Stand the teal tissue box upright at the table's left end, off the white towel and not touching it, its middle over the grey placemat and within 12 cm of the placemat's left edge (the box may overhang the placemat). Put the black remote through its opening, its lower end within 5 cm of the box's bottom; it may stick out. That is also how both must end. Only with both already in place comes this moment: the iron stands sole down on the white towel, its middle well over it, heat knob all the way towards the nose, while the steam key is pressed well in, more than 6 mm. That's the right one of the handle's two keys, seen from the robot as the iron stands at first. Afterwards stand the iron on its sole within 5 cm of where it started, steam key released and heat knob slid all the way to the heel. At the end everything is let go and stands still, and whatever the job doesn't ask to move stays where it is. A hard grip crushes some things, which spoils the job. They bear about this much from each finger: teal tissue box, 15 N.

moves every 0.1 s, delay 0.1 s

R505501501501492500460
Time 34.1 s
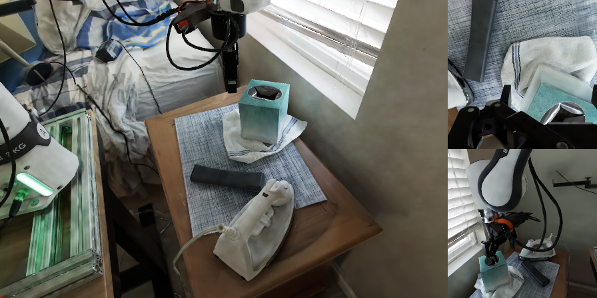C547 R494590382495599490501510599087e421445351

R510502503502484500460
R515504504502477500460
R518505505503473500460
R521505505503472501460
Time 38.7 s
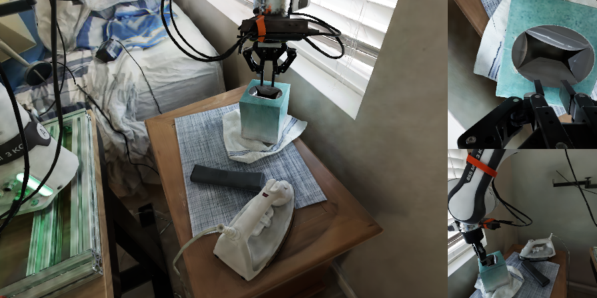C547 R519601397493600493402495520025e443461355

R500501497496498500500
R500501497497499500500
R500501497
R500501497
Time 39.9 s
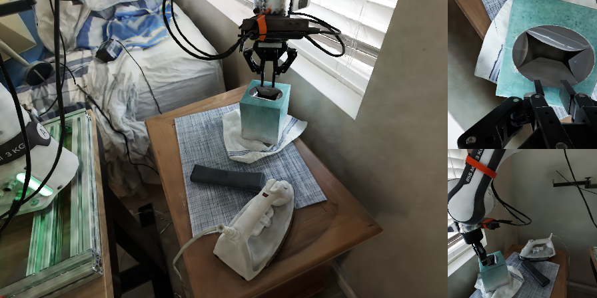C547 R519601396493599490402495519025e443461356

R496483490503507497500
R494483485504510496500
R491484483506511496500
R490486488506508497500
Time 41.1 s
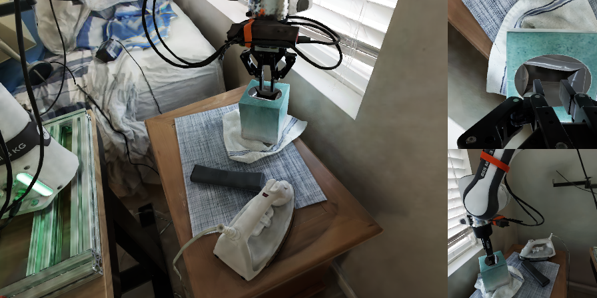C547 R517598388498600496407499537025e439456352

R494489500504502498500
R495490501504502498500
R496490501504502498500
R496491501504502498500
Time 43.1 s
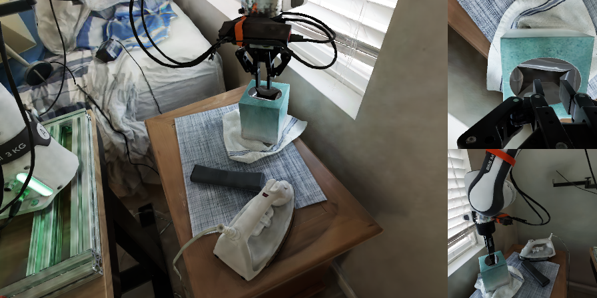C547 R515595387500600499408500539025e435453350

R502501501
hold
hold
hold
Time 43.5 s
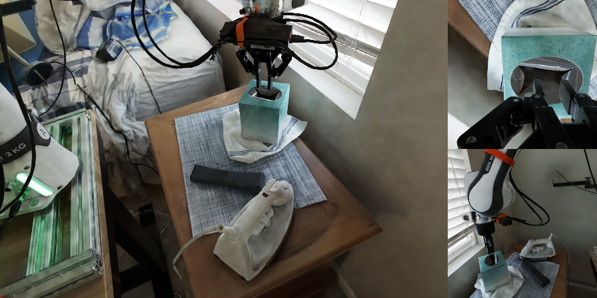C547 R515596387500600500408500539025e436454350

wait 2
R500508500
R500517500
R500525499
R501530499499499500500
R502532498
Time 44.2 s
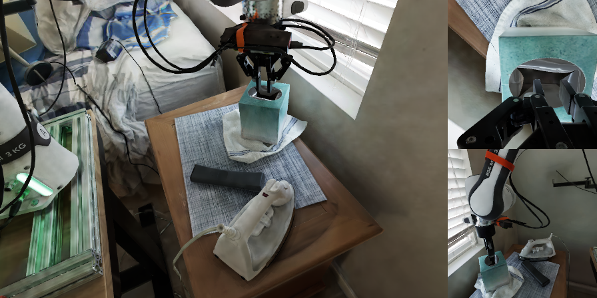C547 R515600388500600500408500539025e438455350

R503532498
R504522497
R504513497
R504505497
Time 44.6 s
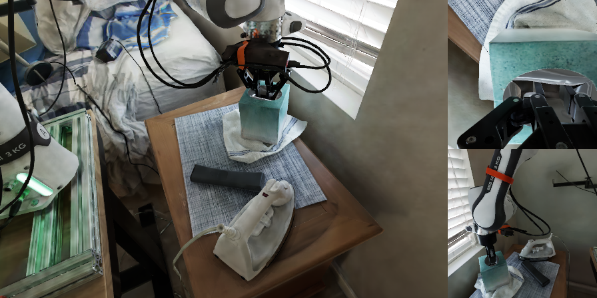C547 R515608388499600501408499540025e442460352

R504500497
R503499497498498499537
R502499497498499499537
R500500498499500500535
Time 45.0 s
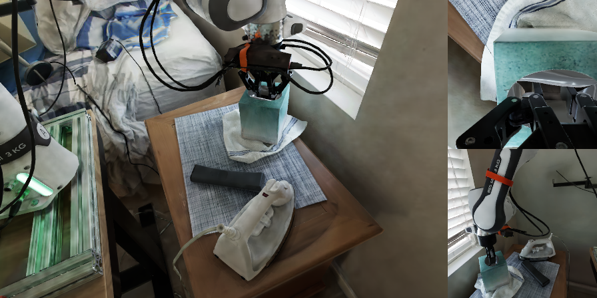C547 R516609388500600500408500538032e443460352

R499500499499500500526
R499500500500501500517
R499500500500501500508
hold
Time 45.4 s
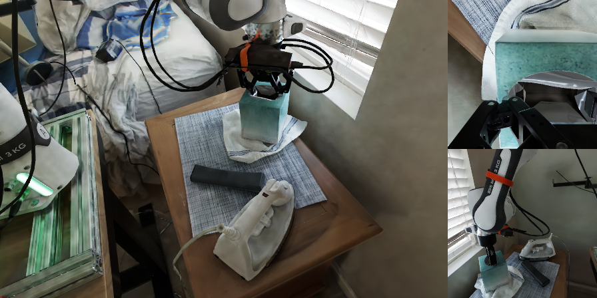C547 R516609387500600499407500538062e443460352

hold
hold
hold
hold
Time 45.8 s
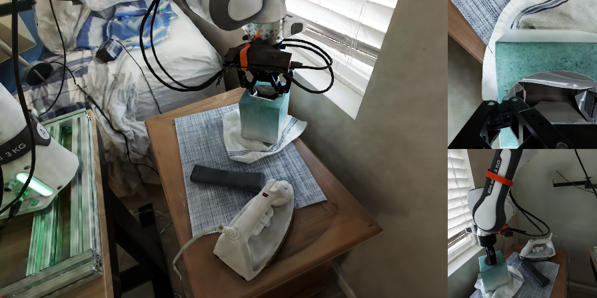C547 R516609387500600499408500538062e443460352

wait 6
R499492500
R499484500
R497469500
R494456500500501501500
R477458501500505501500
R461465501500510502500
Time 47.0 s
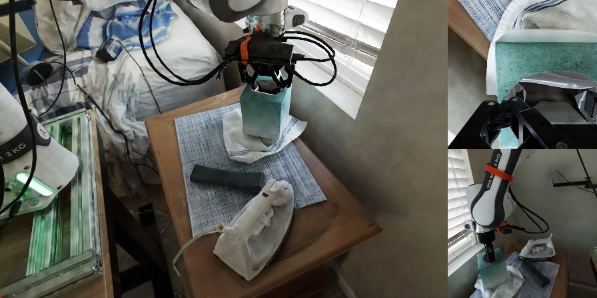C547 R517603388501600499408501539062e440458352

R451476501500512502500
R444486501500513502500
R442491503500514502500
R444493504501515501500
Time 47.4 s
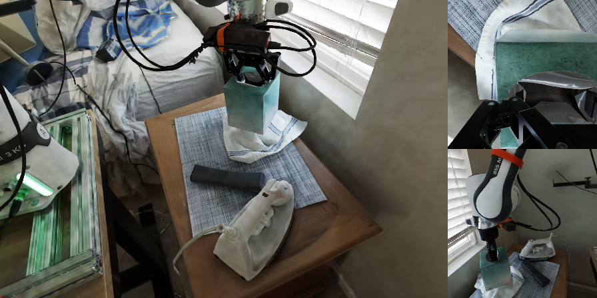C547 R506598389500600498412501548062e432452351

R445493504502515500500
R446492504502516499500
R448492503502516499500
R448492503502516499500
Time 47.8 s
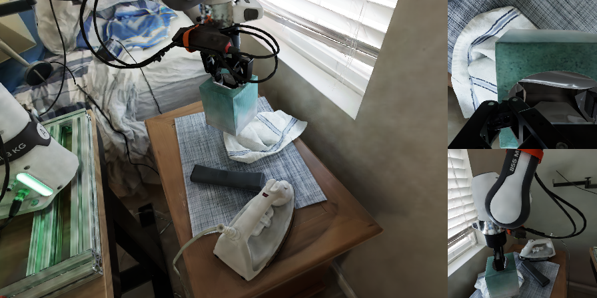C547 R491599390499600498420500560062e426448351

R448492503501516499500
R449492503501515499500
R449494503501515499500
R451496503502514499500
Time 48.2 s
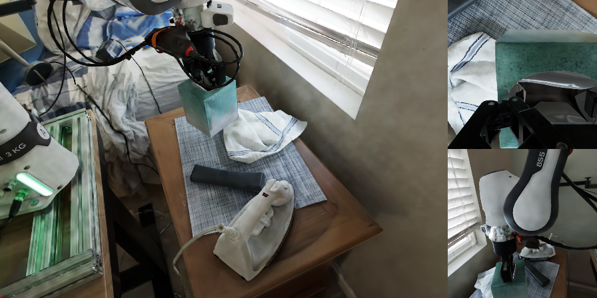C547 R476599392499600498430501571062e419444352

R456497503502513499500
R468496502502509499500
R473497502501508499500
R478497503501507499500
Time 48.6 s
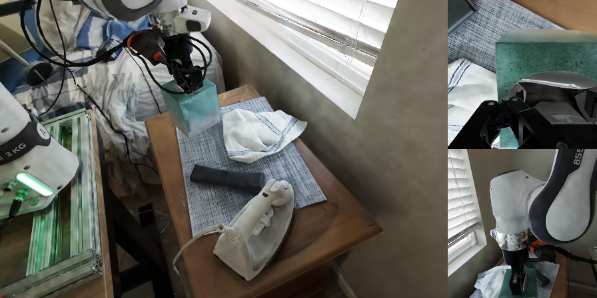C547 R463601393499600498438501578062e414443352

R480498503501506499500
R482498503501505499500
R485497502501504499500
R488496502501503499500
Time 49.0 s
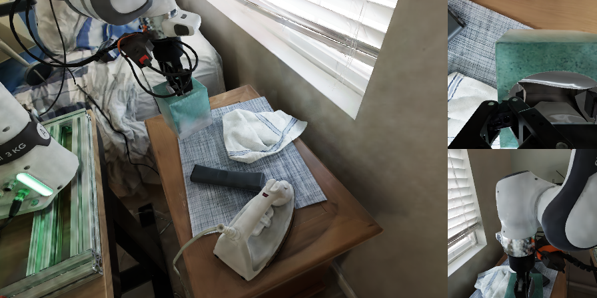C547 R458602394499600498442501582062e413442352

R490496502501503499500
R490496502501503499500
R490496503
R491496502
